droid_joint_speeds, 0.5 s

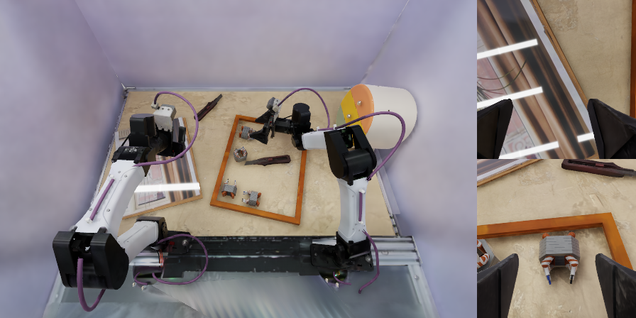R joints 20 131 76 41 -56 -10, 463 9 83, 22 96 -15, 97 -23 -4, 78. L joints 2 59 44 -25 7 5, 301 299 165, 75 -9 -66, -12 -99 0, 78. Camera -118 30 856, 48 4 -88, 9 -100 0

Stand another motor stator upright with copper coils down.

[0.01, 0.02, 0.05, -0.02, 0.00, -0.01, 0.10, 0.00, -0.01, -0.01, 0.02, -0.02, -0.01, 0.09]
